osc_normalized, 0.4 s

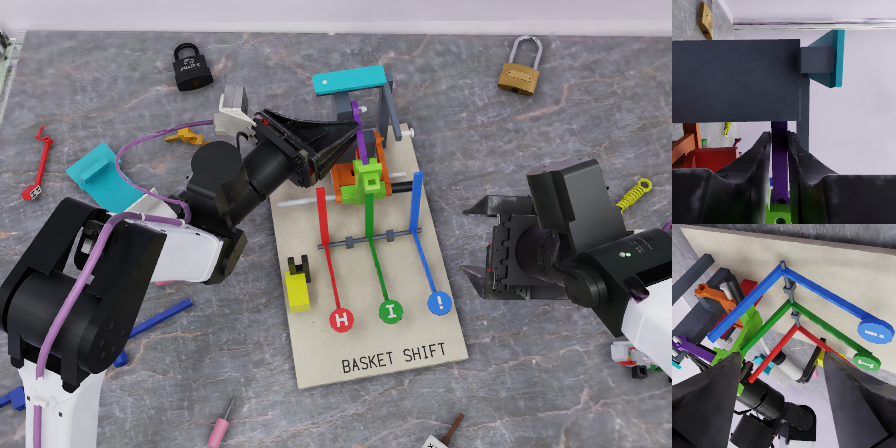R 317 -152 152, 48 18 -86, -88 5 -48, 60. L 475 2 150, 73 -68 2, -2 1 100, 11. Camera 5 6 868, 42 1 -91, 0 -100 -1

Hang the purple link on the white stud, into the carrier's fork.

[0.000, 0.000, 0.000, 0.000, 0.000, 0.000, -0.35, -0.004, -0.003, 0.014, -0.007, -0.013, -0.004, 0.39]
